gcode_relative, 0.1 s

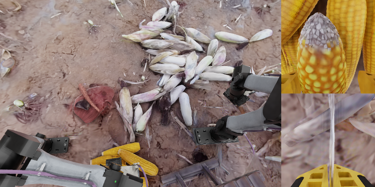R 169 -559 272, -8 -48 -87, -90 -34 27, 1. L -131 86 271, 1 6 -100, -100 -8 -2, 63. Camera -81 -1 991, 41 -6 -91, -7 -100 4

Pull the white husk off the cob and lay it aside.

T1 G91 G1 X-0.1 Y-0.1 Z-3.2 A0.0 B0.0 C-0.2 S0.0
T2 G91 G1 X0.0 Y0.0 Z0.0 A0.0 B0.0 C0.0 S63.6
